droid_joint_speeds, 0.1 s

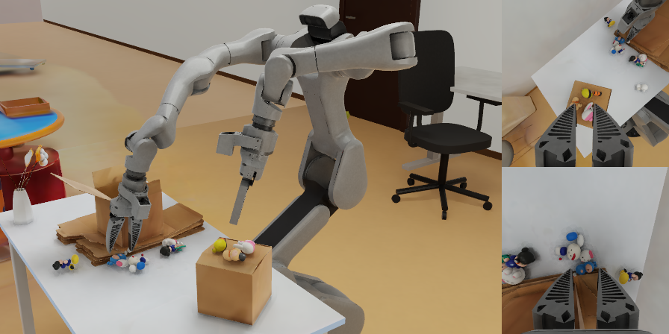R joints 15 -2 -125 -49 35 -41 47, 503 -107 54, 21 -16 -97, 98 4 20, 61. L joints -69 70 141 -122 -110 64 17, 327 280 264, 28 -6 -96, -61 -78 -13, 40. Base. Camera 1038 1453 897, -51 -79 -34, -84 54 0

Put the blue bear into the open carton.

[-0.17, 0.13, -0.02, 0.40, -0.08, 0.19, 0.07, 0.48, 0.00, 0.00, 0.00, 0.00, 0.00, 0.00, 0.00, 0.65, 0.000, 0.000, 0.00]
